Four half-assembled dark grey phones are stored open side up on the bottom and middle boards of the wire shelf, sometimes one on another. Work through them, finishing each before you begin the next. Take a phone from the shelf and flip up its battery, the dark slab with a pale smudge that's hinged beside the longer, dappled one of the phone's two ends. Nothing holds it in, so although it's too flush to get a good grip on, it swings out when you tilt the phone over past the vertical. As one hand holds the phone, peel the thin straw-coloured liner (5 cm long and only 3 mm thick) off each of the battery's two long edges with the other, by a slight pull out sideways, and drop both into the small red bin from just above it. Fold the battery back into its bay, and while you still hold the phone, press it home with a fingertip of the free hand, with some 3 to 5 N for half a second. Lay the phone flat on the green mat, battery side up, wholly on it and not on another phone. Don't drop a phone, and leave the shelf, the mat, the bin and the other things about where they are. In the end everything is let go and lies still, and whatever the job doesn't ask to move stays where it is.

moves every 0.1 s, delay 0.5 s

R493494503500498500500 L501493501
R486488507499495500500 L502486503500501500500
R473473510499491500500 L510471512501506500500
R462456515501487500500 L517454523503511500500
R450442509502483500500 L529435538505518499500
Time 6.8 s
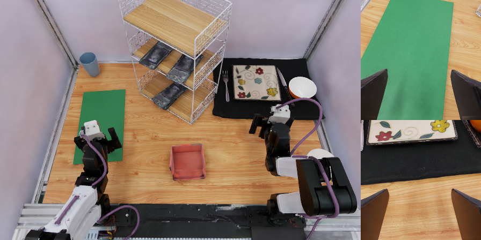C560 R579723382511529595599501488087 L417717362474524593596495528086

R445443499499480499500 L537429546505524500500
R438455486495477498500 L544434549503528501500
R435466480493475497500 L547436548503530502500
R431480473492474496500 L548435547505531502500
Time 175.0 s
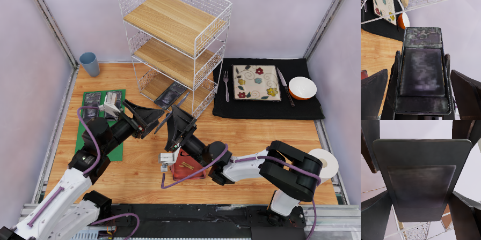C560 R485669357424465554529406479075 L478669355566507575528405484086

L506499494
L505499495
L503499497
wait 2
L499500502
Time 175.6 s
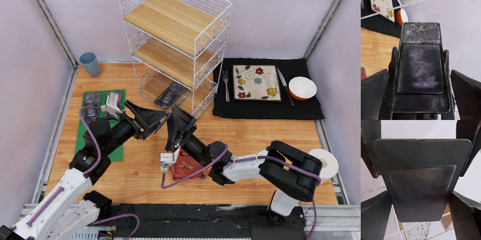C560 R485669357424465554529406479075 L480669353568507573527405483086

L499500502
L499499502
L499499501
L499499501
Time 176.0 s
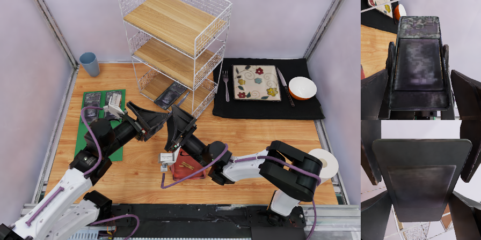C560 R485669357424464554529407479075 L481669352570507571527405482086

hold
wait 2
L500499500500501500460
L500499500500501500460
L500499500500501500460
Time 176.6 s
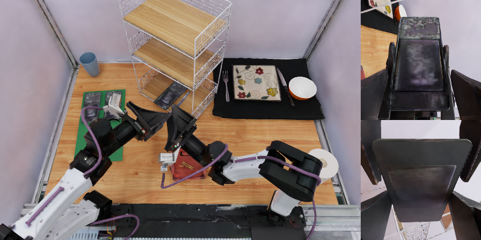C560 R485669357424464554529407479075 L481669352569507572527405483086

L500498499500501500460
L500498499500501500460
L500498499500501500460
hold
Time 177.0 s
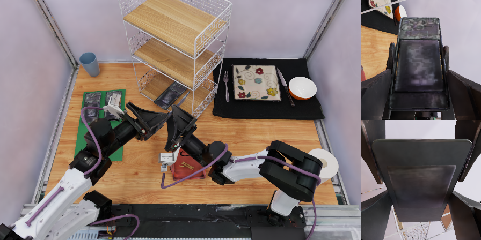C560 R485669357424464554529407479075 L481669352569507572527405483075

hold
hold
hold
hold
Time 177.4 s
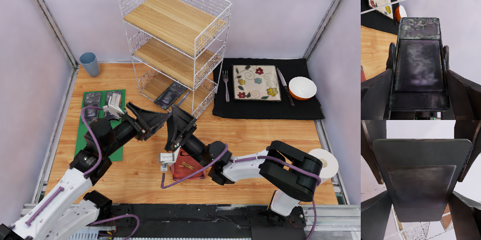C560 R485669357424464554529407479075 L481669352569507572527405483075

hold
hold
R500501500500500500514
R500501500500500500512
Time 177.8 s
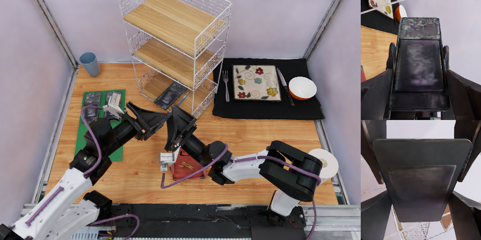C560 R485669357424464554529407479075 L481669352569507572527405482075

R500501500500500500512
R500503501 L500498500
R500503500 L499497501
R499503500 L499497501
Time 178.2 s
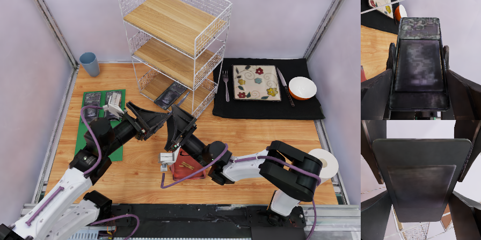C560 R485669357424464554529407479075 L481669352570507571527405482075

R500503500 L499497501
R503504498 L496495504
R505505496 L492493506
R511508491 L484490513502499500490
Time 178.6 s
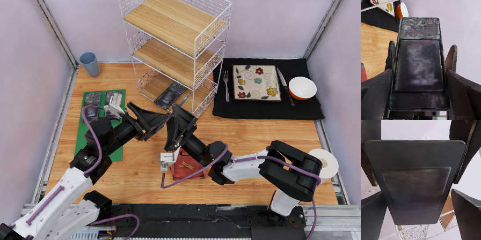C560 R485668357424463554530407479086 L481670352570509571528405484075

R517511488 L479486518504499501490
R525515484494501501500 L482500519516500513490
R529513482489501503500 L490514514528504524490
R527509484480501508500 L497528509542508537490
R523511489472502511500 L497537510551509545490
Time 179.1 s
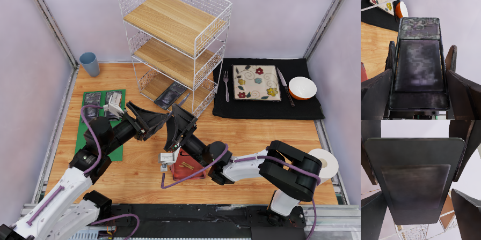C560 R485668357424463554530407479087 L481670352571508570528405483075

R517519496466502510500 L493543512557507550490
R514531499463502507500 L490543515560506552490
R513539501462502504500 L488534516563506552490
R512541500463501502500 L487527516565506553490
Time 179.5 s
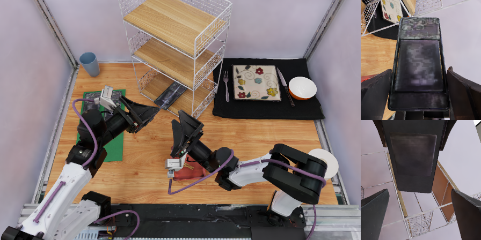C560 R491672353424466555530406483087 L473671359568509573539411475075

R511540499464501502500 L488521515566506552490
R511537498465501503500 L488517515566506552490
R509534497466501504500 L491512514566506552490
R509530497467501504500 L492508513566505552490
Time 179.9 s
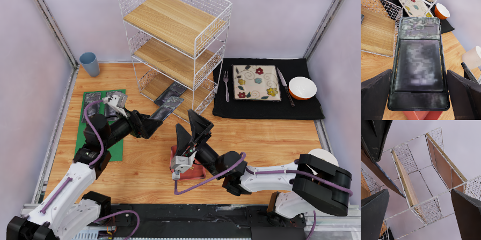C560 R496669351428469563543410505087 L472684361570510571567455440075

R509528496467501505500 L495502508567505552490
R510528496466501506500 L497497504568506552490
R508527499463502508500 L499492498568505552490
R504527502461502509500 L500489494569505551490
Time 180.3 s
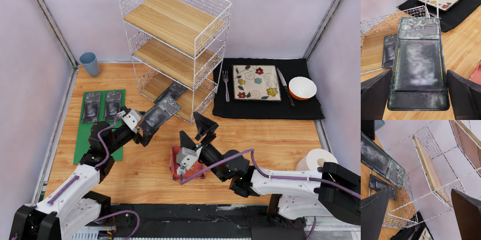C560 R499675350430485569548418531087 L468694365571509570566525430075

R494523511459503512500 L502486489564504547490
R485521515458503514500 L502485486559503542490
R474521520458504515500 L502484486549502533490
R468521521459504515500 L502484486540502526490
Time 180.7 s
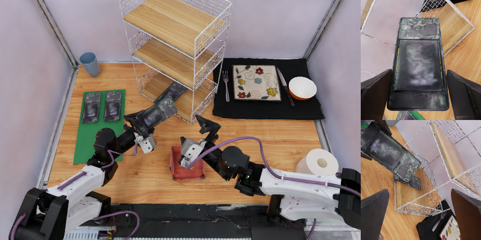C560 R501679349430499571553433552087 L466700368572509569533583455075

R471521518467503513500 L501487489528501517490
R477520515474503510500 L501490491519500510490
R486520509483502506500 L501494492511500505490
R490517507488501503500 L500498493507500503490
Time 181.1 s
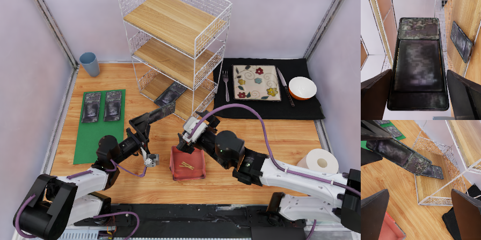C560 R498679355432514572563461567087 L466700366573508568488599502075

R495512504493501502500 L499500494504499502490
R497508504495501501500 L499501494504499501490
R500504502497501501500 L499501495
R500501502 L499498497
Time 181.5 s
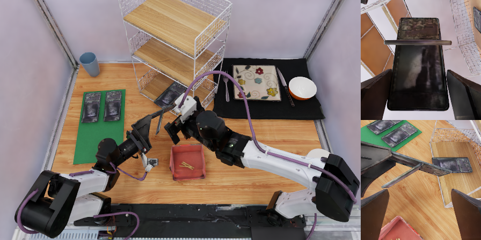C560 R488683362432526569569489572087 L467697365574504567472592526075

R501500502 L499497500
R501500502 L499497500
R501500502
R501500502
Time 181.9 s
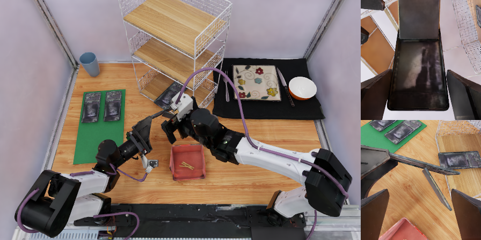C560 R486687363432530567569495572087 L467697364574503567470591529075

R502500502
hold
hold
hold
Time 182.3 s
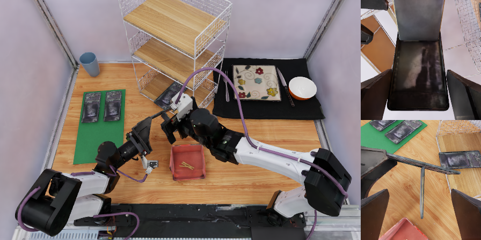C560 R486687363432530567569495572087 L467697363573502568469590531075

hold
R500501499499500499460
R500501499500500499460
R500501499500500499460
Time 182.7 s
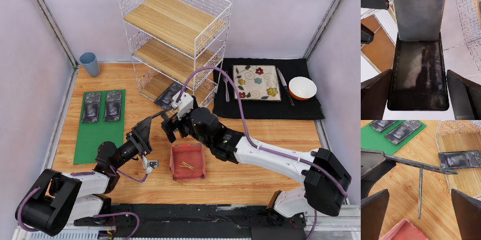C560 R486687364432530567570497572087 L467697363573502568469590531075

R501502499499500499460
R501503499499500499463
R501502499500500499478 L500502500
L500502500
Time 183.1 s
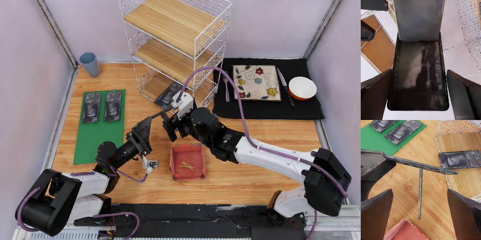C560 R486687364432530567570497572062 L467697363573502568469590531075

L501502500
L501502500
hold
hold
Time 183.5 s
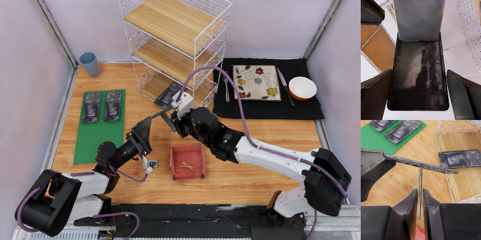C560 R486687363432530567570497572006 L467696363573501568470590531075

R499504501
R498507502501499499500
R498507502
R497509503
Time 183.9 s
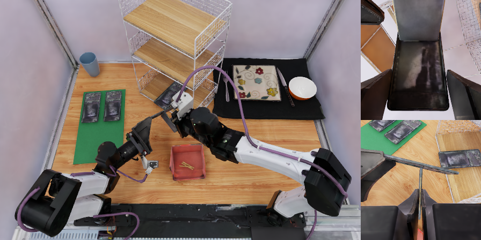C560 R486687363432530567570497572003 L467697363573502568470590531075

R496510503502499498500
R496510504502499498500
R497511504503499498500
R497510503503499498500
R498508503503499498500
R499508502503499498500
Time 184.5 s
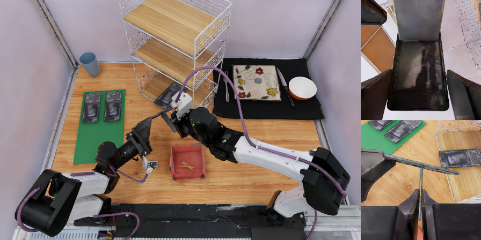C560 R485688364432531567570497572003 L467697363573502568470590531075

R500509501
R501508500
R501508500
R501509500
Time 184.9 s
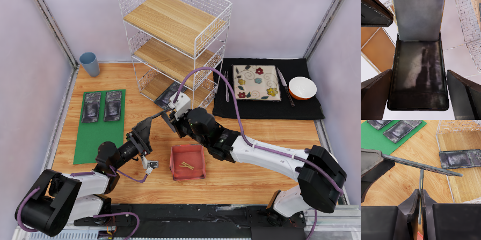C560 R484690365432531567569495572003 L467697363573502568470590531075

R501508500
R501508500
R501505500
R501503500
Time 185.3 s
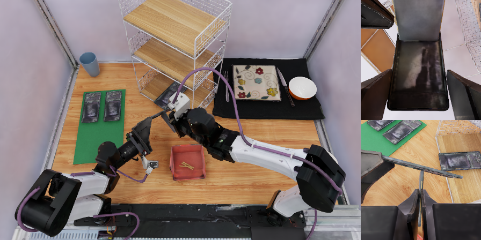C560 R484690365432530567569494572003 L467697363573502568469590531075

R501502500 L500498500
R501502500
R501502500
R501502500
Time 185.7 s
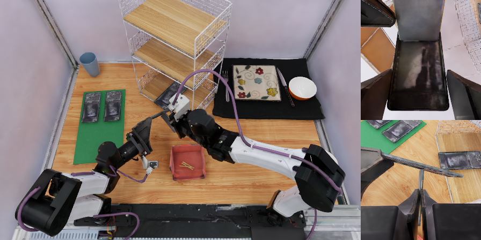C560 R484691365432530567569493572003 L467697363573502568469590530075

hold
hold
R500501500499500500496
hold
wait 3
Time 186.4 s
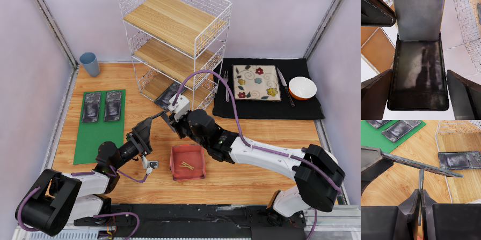C560 R484692365432530567568492573003 L467697363573502568469590530075

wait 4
R502496498
R503491496
R505485493
R507478491
R508473490 L499498500
R508470491 L498498501
R506470493501500503499 L497498502
R504472495502500503499 L496500503
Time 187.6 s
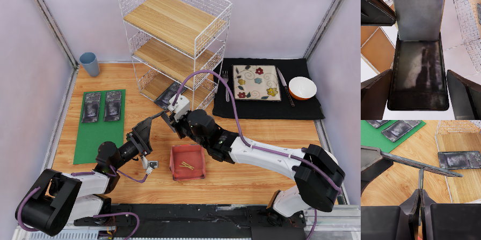C560 R484692365432530567568492572001 L467697363573503568469590530075

R503475496502501504499 L496502504498497500490
R502475497503501504499 L497503503
R501476498503501505499 L499502501
R500475499503501505499 L500503500
